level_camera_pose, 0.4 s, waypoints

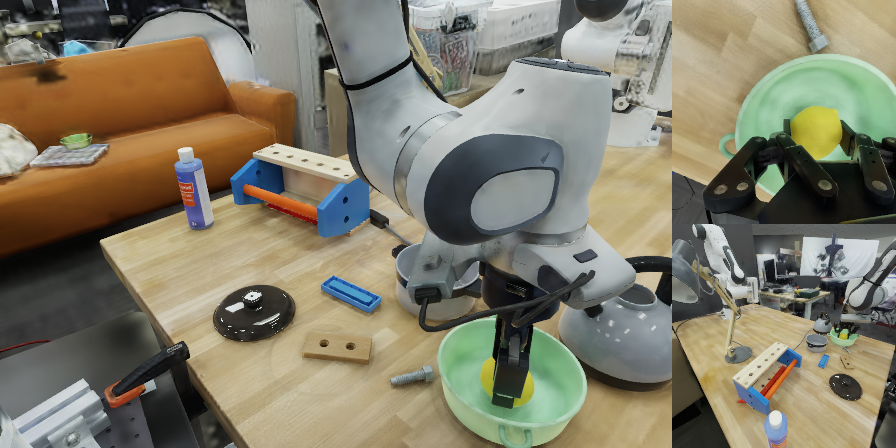R 171 419 363, 0 100 -1, 34 1 94, 53. Camera 451, -2 49 87, 100 5 0
R543605341500600499534501594053

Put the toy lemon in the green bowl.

R543604341500600501534499594013
